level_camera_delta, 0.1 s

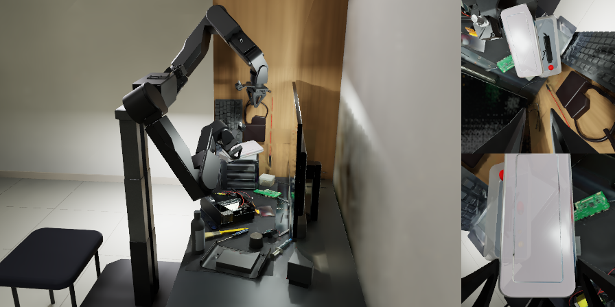R 8 661 1841, 31 79 53, 56 30 -77, 88. L 108 460 1915, -10 99 13, -41 -16 90, 29. Camera 884, 0 34 94, 100 0 0

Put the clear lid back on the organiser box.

R489490543490496489489 L500500500500500500501
